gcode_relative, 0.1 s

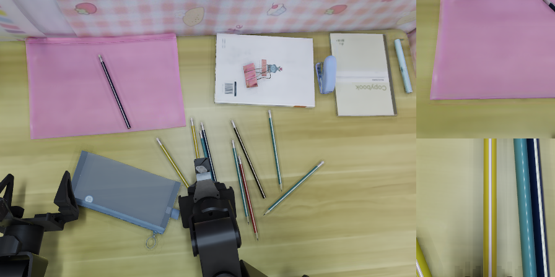R 409 -73 21, 50 5 -86, 11 -99 0, 17. L 439 235 79, 93 0 -37, 0 -100 -1, 99. Camera 403 -47 624, 17 -7 -98, -6 -100 6

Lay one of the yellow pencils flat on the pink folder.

T1 G91 G1 X-0.1 Y-0.2 Z-1.6 A-0.1 B0.0 C-0.1 S16.5
